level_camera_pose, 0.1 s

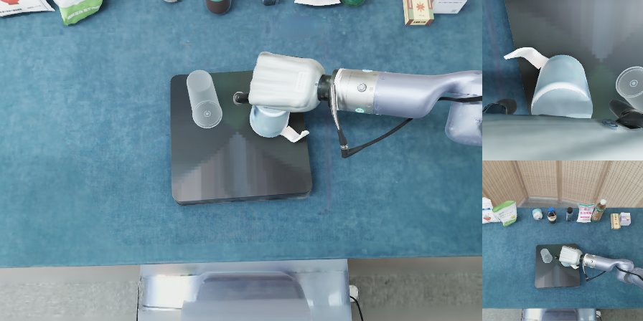R 54 574 258, 0 100 0, -100 0 0, 100, tips -29 71 127, -45 162 128, -35 75 73, -49 70 65, -64 71 56. L -437 513 148, 34 80 50, -8 -50 86, 96, tips 14 71 135, 28 158 140, 37 67 97, 46 70 74, 63 69 66. Camera 700, 0 97 26, 100 0 0
R514643315500600500400500500100t500500500i500500500m500500500r500500500l500500500 L391628287534580550492450586096t500500500i500500500m500500500r500500500l500500500

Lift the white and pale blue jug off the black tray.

R514643315500600500400500500098
